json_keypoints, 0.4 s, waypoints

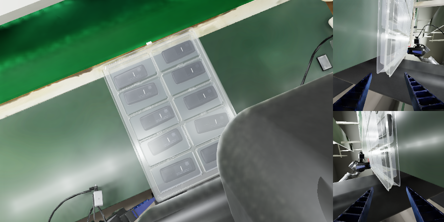R 43 -190 39, 19 91 -37, -7 -37 -93, 67. L 40 180 40, 20 -90 -38, 9 -37 93, 67. Camera 145 78 899, 14 -6 -99, -39 -92 0
{"right": {"points": [21.0, -298.6, 84.2, 46.5, -173.6, 79.6, 40.0, -205.5, -0.9]}, "left": {"points": [16.5, 288.8, 84.9, 44.2, 164.4, 80.0, 36.7, 196.1, -0.4]}}

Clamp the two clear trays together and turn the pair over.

{"right": {"points": [25.6, -280.3, 76.3, 51.1, -155.3, 71.7, 44.6, -187.1, -8.8]}, "left": {"points": [20.1, 269.4, 76.6, 48.1, 145.0, 71.4, 40.5, 176.7, -8.6]}}
